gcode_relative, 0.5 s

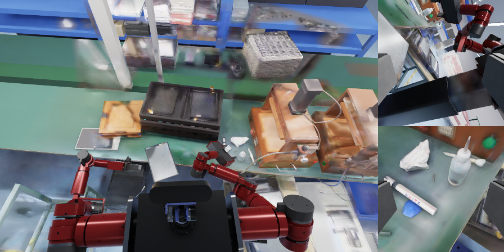R 425 -276 126, 37 -63 -68, -86 -51 0, 78. L 354 254 127, -13 -99 -6, -40 -1 92, 78. Camera -104 -15 1253, 54 -3 -84, -4 -100 0

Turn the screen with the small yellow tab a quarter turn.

T1 G91 G1 X0.0 Y0.0 Z0.0 A0.0 B0.0 C0.0 S77.7
T2 G91 G1 X-3.4 Y-8.8 Z-101.8 A-1.2 B21.5 C12.8 S77.6
